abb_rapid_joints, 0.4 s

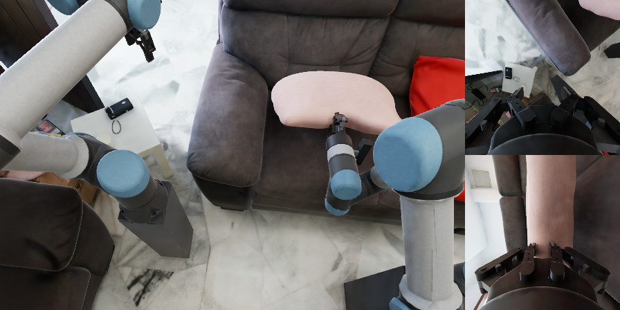R joints -151 -48 130 -246 -120 100, 427 -69 693, 96 17 -23, -24 0 -97, 25. L joints -203 -116 115 -90 -89 18, 326 528 915, 1 1 -100, -49 -87 -1, 85. Camera -225 84 1492, 46 15 -88, 29 -96 -1
T_ROB_R: MoveAbsJ [-151.4,-48.4,130.0,-246.2,-119.6,100.2], vmax, fine, tool0;
T_ROB_R: g_MoveTo 25.2;
T_ROB_L: MoveAbsJ [-202.9,-116.3,115.3,-89.7,-89.3,18.3], vmax, fine, tool0;
T_ROB_L: g_MoveTo 85.0;

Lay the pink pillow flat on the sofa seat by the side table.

T_ROB_R: MoveAbsJ [-150.7,-25.9,122.8,-271.8,-121.0,95.4], vmax, fine, tool0;
T_ROB_R: g_MoveTo 65.1;
